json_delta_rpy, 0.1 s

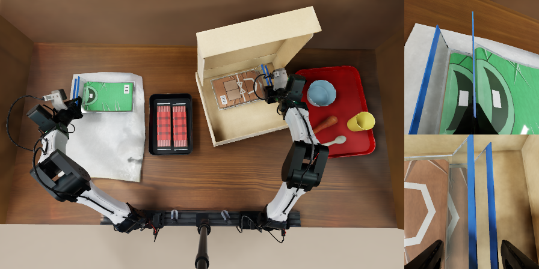R 551 -290 57, 63 19 -75, 24 -97 -4, 47. L 484 523 71, 84 -18 -51, 2 -93 36, 1. Camera 154 0 1056, 18 0 -98, 1 -100 0

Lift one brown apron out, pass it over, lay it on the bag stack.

{"right": {"position": {"x": 2.4, "y": 0.6, "z": -2.2}}, "left": {"position": {"x": 0.1, "y": 0.0, "z": 0.4}, "grip": 0.00}}
